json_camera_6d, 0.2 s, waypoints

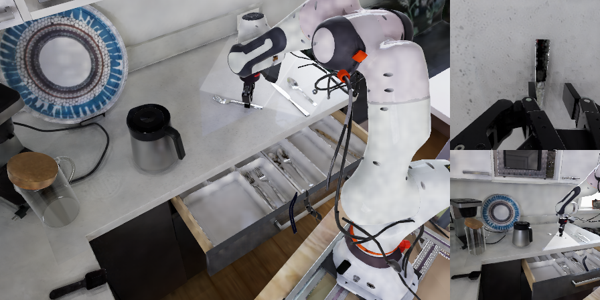R 88 -182 1354, 1 66 75, -25 73 -64, 35. Camera 936, 0 -65 -76
{"arm": {"position": [0.088, -0.182, 1.354], "rotation": [0.969, 0.176, -0.172, -0.246, 0.726, -0.642], "gripper": 0.035}}

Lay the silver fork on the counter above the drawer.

{"arm": {"position": [0.083, -0.181, 1.370], "rotation": [0.969, 0.189, -0.162, -0.249, 0.733, -0.633], "gripper": 0.035}}
